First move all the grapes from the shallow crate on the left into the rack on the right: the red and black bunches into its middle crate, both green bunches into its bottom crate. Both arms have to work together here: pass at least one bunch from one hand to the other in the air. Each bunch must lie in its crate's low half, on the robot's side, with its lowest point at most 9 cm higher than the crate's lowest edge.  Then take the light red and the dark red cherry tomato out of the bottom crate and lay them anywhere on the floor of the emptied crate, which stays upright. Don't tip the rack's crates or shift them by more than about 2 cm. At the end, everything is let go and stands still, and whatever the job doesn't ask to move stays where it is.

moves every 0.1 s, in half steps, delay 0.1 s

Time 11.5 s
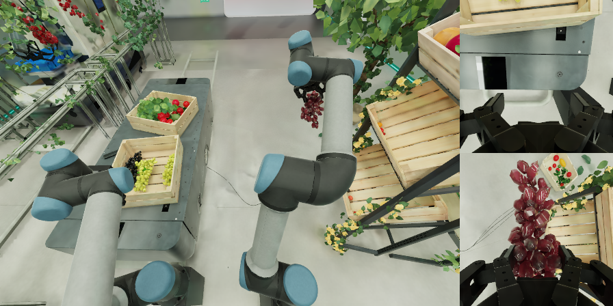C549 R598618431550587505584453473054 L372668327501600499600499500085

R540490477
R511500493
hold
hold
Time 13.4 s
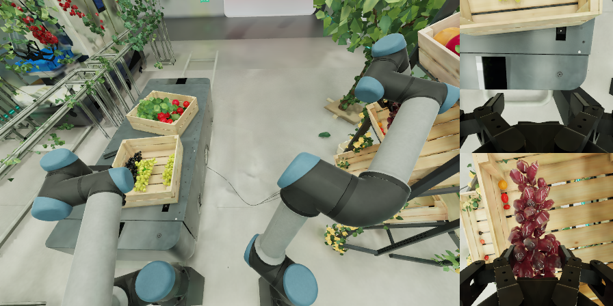C549 R664607399567574497571436470054 L372668327501600499600499500085

hold
R524538501497498508490
R575614496497492522490
R621682487497486534490
R614672481500486530490
R562596486500492516490
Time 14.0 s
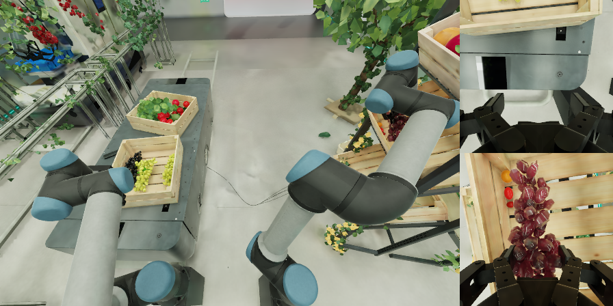C549 R680631397554584500582447476054 L372668327501600499600499500085

R517530496
R502506500
R502506500
R502506500
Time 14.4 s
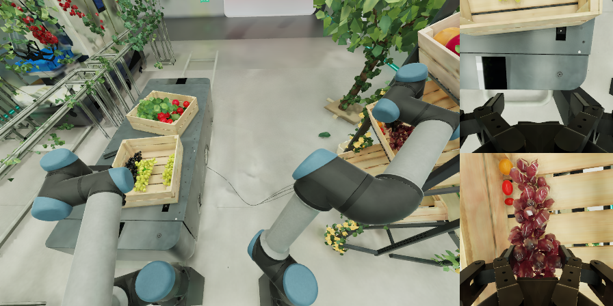C549 R682634397553585501583449477054 L372668327501600499600499500085

R502506500
R502506500
R500506500
R500506500
R502504500
R502504500
R500504500
R500506498
R500506498
R500504500
R500504500500500502529
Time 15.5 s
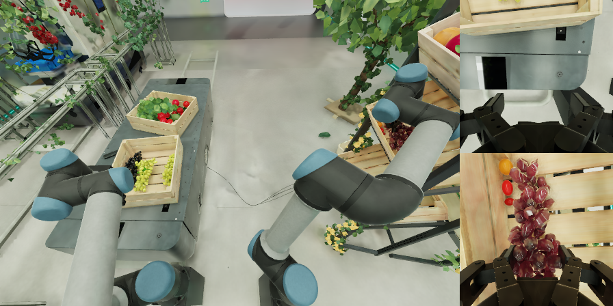C549 R682634397553585501583449477054 L372668327501600499600499500085

R498502500500500502529
R500502498500500500529
R500502500500500500523
R500500500500500500510
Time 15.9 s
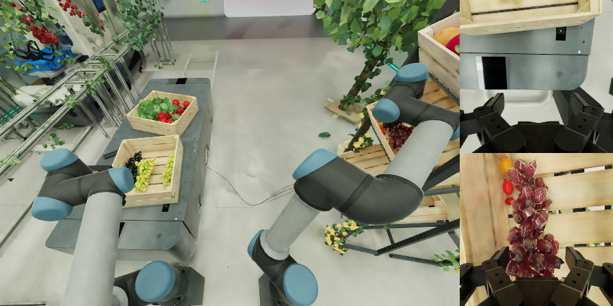C549 R682635397553585501583449477083 L372668327501600499600499500085

hold
hold
hold
R486474500
R460430500
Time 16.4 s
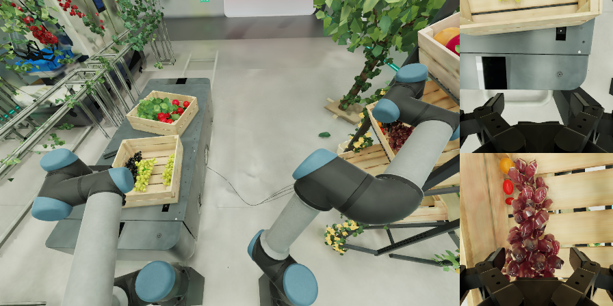C549 R682634397552585501583449477083 L372668327501600499600499500085

R446412499
R462438499
R484478500
R498494502
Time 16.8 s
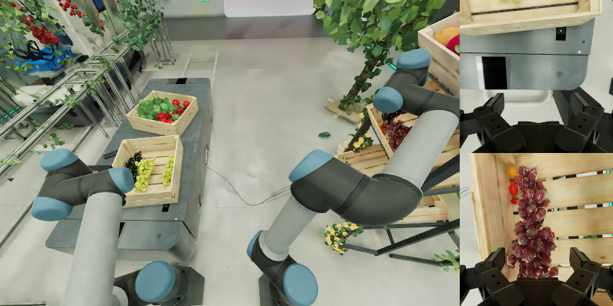C549 R675624396552585501583449477083 L372668327501600499600499500085

R498494500
R498494500
hold
hold
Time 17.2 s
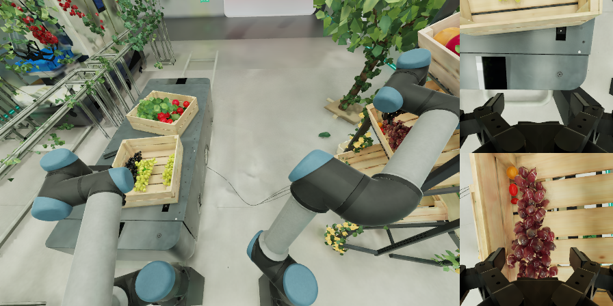C549 R675623397552585501583449477083 L372668328501600499600499500085

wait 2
L501500508500500498500
L505506535501498492500
L512514574502496484500
L516526615503494476500
L520538648504492468500
L520554672503492462500
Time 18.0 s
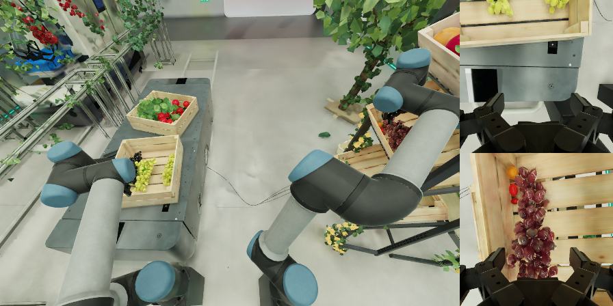C549 R675623396552585501583449477083 L375672345514599501599486503085

L522572687504490460500
L522588693504490458500
L522604689504488458500
L520612678504488456500
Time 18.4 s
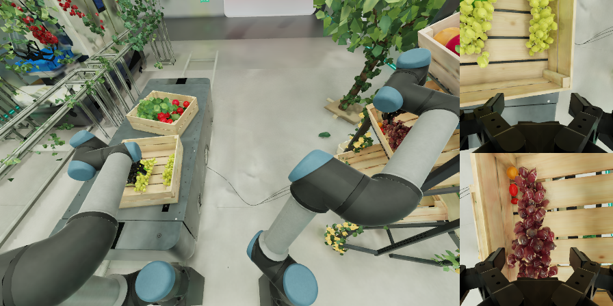C549 R675623396552585501583449477083 L379686379539592505592461508085

L518618660504488460500
L516614635503488464500
L513604609500490470500
L509584578501494476500
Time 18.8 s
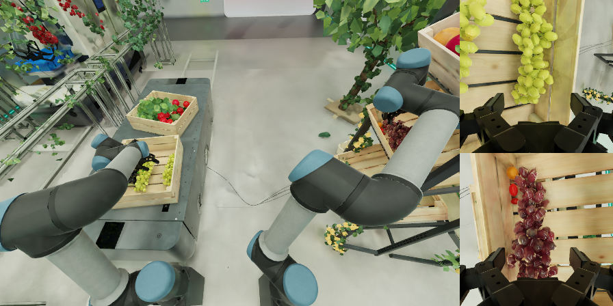C549 R675623396552585501583449477083 L382707404558580511579441513085

L503554549500496486500
L501526520501498494500
L499508506
hold
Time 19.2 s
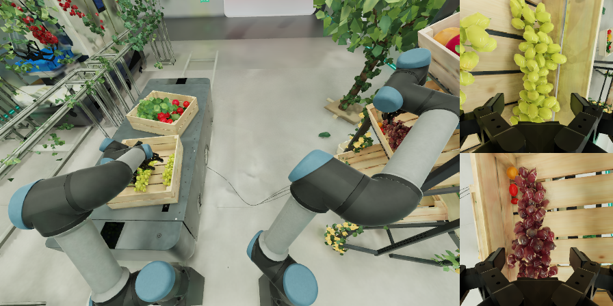C549 R675623396552585501583449477083 L382713410563577512575436514085

hold
hold
L516520504
L547558509
L580594509
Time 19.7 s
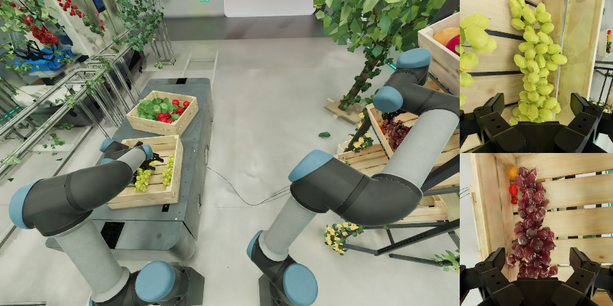C549 R675623396552585501583449477083 L385716411563577512575436514085

L576588505
L544550500
L514516498
L503504496
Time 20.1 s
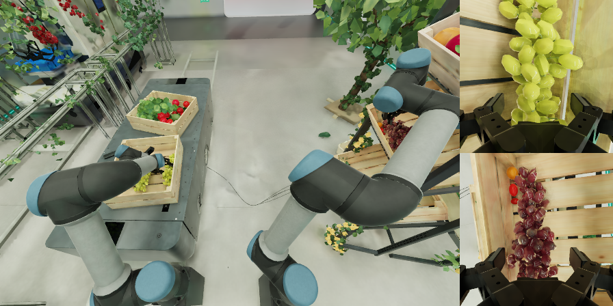C549 R675623396552585501583449477083 L394727412563577512575436514085

L503504496
L502504498
hold
hold
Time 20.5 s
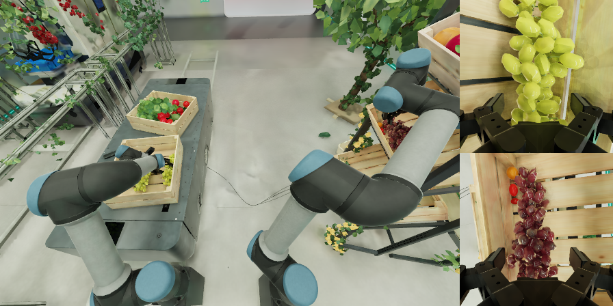C549 R675623396552585501583449477083 L394727412563577512575436514085

L502500500500502500460
L502502500500502500460
L502502500500502500460
L500500502500500500460
